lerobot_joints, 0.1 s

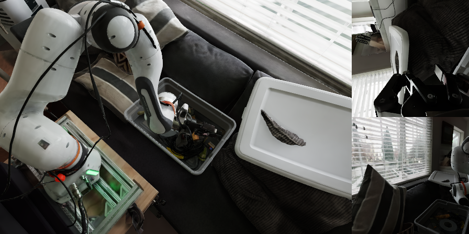R joints 12 56 -23 -125 -122 117 107, 484 -326 295, 44 -88 -19, 2 22 -97, 56. Camera 110 -396 1119, 34 30 -89, 66 -75 0
{"j1.pos": 11.7, "j2.pos": 56.0, "j3.pos": -23.3, "j4.pos": -125.4, "j5.pos": -121.8, "j6.pos": 117.4, "j7.pos": 106.6, "grip.pos": 65}

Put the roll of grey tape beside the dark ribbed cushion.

{"j1.pos": 8.9, "j2.pos": 46.3, "j3.pos": -23.6, "j4.pos": -128.8, "j5.pos": -123.2, "j6.pos": 132.8, "j7.pos": 99.0, "grip.pos": 69}
